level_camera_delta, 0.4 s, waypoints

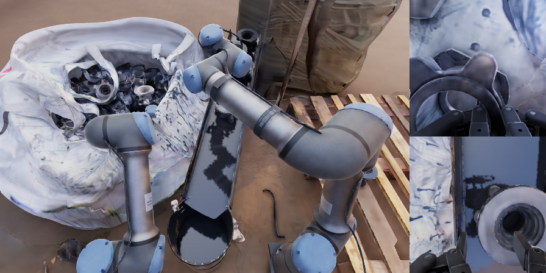R 47 615 746, 11 97 22, 97 -5 -25, 53. L -302 1097 829, 0 100 -1, -67 1 74, 12. Camera 1148, -2 78 63, 100 2 0

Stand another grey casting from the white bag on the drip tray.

R500500500500500500501 L499498500500500500488
